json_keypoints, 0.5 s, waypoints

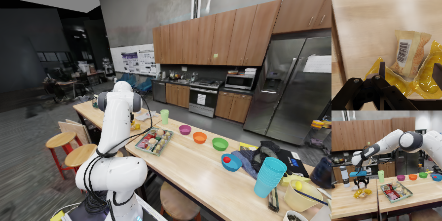R 502 514 113, -12 2 -99, 25 97 -1, 65. Camera -127 -335 701, 75 49 -44, 52 -85 -5
{"arm": {"points": [516.6, 511.0, 232.0, 492.0, 472.5, 113.3, 512.8, 554.6, 112.6]}}

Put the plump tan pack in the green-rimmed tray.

{"arm": {"points": [508.9, 522.2, 133.9, 476.5, 489.6, 15.1, 510.0, 568.0, 15.0]}}
